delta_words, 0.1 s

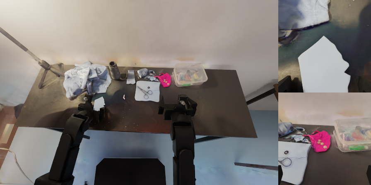R 145 524 217, 3 35 94, 100 -3 -2, 99. L -229 645 221, 18 70 69, 97 -1 -25, 78. Camera 659, -1 90 43, 100 2 0

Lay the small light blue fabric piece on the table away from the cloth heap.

R right 2 up 1 tipaway 0 L down 9 tipaway 0 open 1
